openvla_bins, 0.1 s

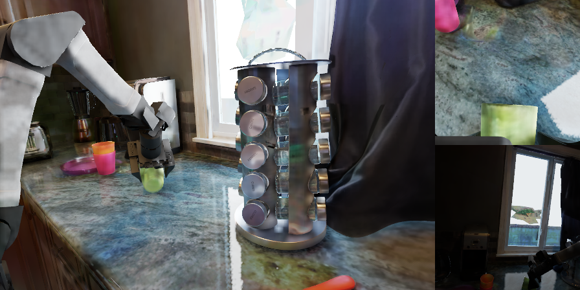R -200 101 747, -22 53 82, 93 -14 34, 73. Camera 301, -5 -97 -23

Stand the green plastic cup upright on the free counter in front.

128 123 123 121 128 127 255
